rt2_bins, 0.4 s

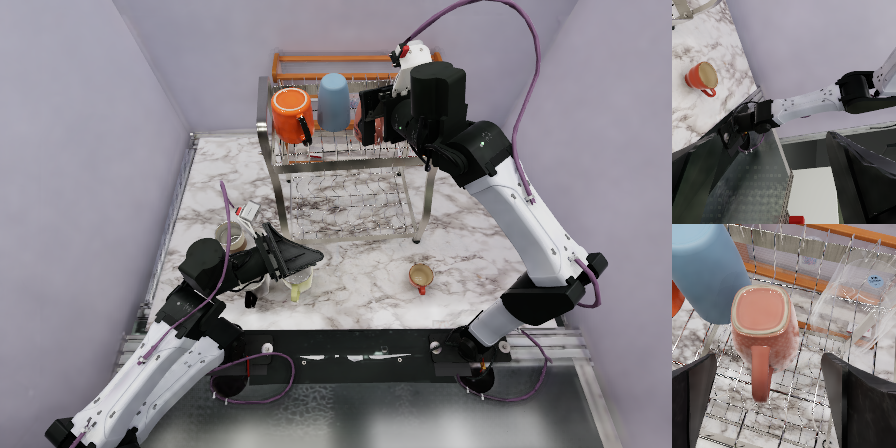R 383 -58 417, 89 31 -33, 34 -94 1, 84. L 137 87 286, 46 -88 -5, -27 -20 94, 87. Camera -113 42 855, 49 -1 -87, -1 -100 0

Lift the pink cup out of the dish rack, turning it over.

0 149 135 117 126 130 128 9 128 128 128 128 128 128 0
